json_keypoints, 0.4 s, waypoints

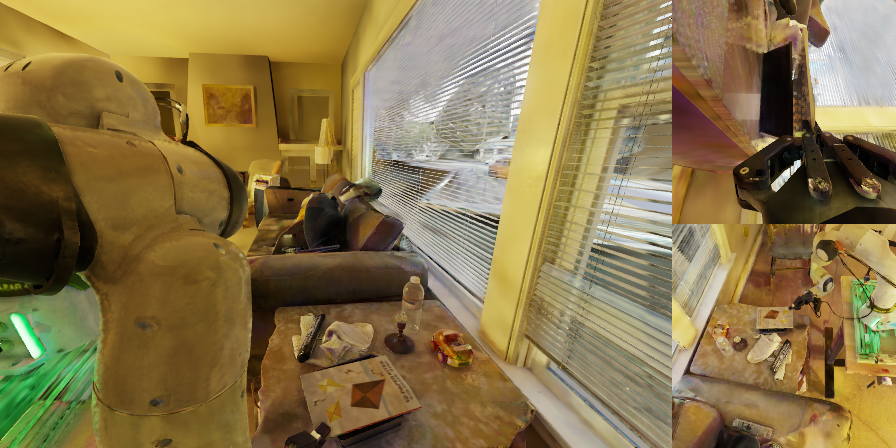R 434 -136 69, 77 64 0, -1 1 100, 5. Camera 357 -489 587, 24 93 -28, 97 -25 2
{"arm": {"points": [341.9, -213.5, 69.2, 433.9, -136.4, 56.4, 433.6, -136.1, 81.7]}}

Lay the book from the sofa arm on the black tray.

{"arm": {"points": [345.2, -209.1, 55.0, 436.9, -131.8, 44.6, 437.0, -131.9, 65.0]}}
